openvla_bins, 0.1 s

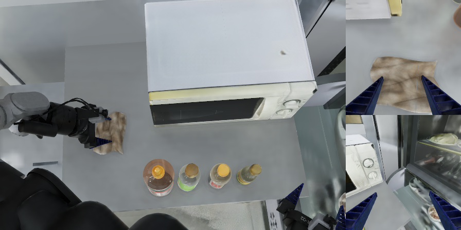R 371 207 860, 52 -70 49, 85 48 -21, 103. L -212 50 1140, 67 19 72, 8 94 -32, 75. Camera 1124, 0 -32 -95

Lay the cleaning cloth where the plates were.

128 128 128 128 128 128 255 127 127 128 129 129 129 86
